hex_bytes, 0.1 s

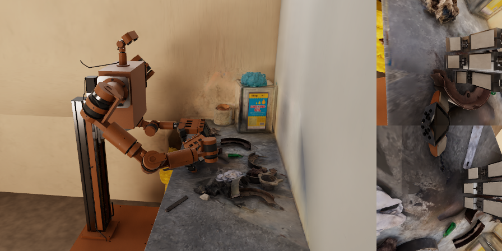R 47 849 1668, 30 95 -11, -56 8 -82, 73, tips -132 -44 138, -176 -126 124, -152 -157 130, -126 -181 117. L 50 849 1927, -4 99 11, 81 -4 58, 26, tips -133 62 127, -139 110 124, -95 117 120, -72 142 110. Camera 871, 0 34 94, 100 0 0

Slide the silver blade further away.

7F58097FC8008008005D9800800800800800800800800800800800800800800800800800800CC8800800800800800800800800800800800800
